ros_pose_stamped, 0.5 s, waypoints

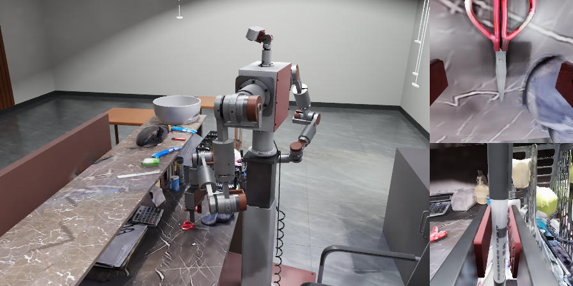R 179 -278 203, 97 20 -11, 20 -98 -9, 12. L 270 188 73, -1 1 -100, 5 -100 -1, 84. Camera -429 1654 1043, 36 -87 -34, -93 -38 0
right_pose: {position: {x: 0.1791, y: -0.2777, z: 0.2033}, orientation: {x: -0.744, y: -0.045, z: -0.660, w: 0.098}}
right_gripper: {position: 0.0120}
left_pose: {position: {x: 0.2705, y: 0.1884, z: 0.0732}, orientation: {x: -1.000, y: -0.023, z: 0.005, w: 0.003}}
left_gripper: {position: 0.0836}

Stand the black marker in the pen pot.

right_pose: {position: {x: 0.1656, y: -0.3226, z: 0.2314}, orientation: {x: -0.645, y: -0.069, z: -0.751, w: 0.128}}
right_gripper: {position: 0.0076}
left_pose: {position: {x: 0.2715, y: 0.1866, z: 0.0744}, orientation: {x: -1.000, y: -0.022, z: 0.004, w: 0.002}}
left_gripper: {position: 0.0838}
